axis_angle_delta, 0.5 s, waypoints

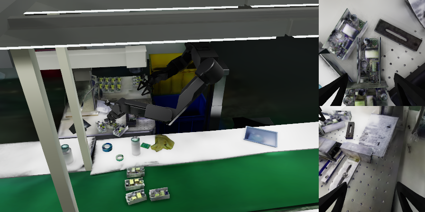R 406 -187 102, 76 28 -58, 35 -94 1, 80. L 598 105 70, 32 -26 -91, -63 -78 0, 77. Camera 455 1631 1210, -9 -82 -56, -99 10 0

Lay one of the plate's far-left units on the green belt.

right position: 0.0 0.0 0.0; rotation: 0.71 0.41 0.58 0.1; gripper: 8.0
left position: 0.5 0.3 -2.0; rotation: 0.92 -0.37 0.15 0.3; gripper: 7.8
